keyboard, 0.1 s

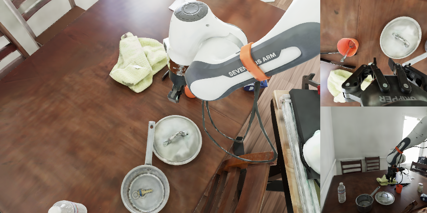R 62 656 382, 1 100 -1, -44 0 -90, 40. Camera 825, 0 89 46, 100 0 0

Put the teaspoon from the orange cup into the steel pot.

> d4 w14 e2 x1
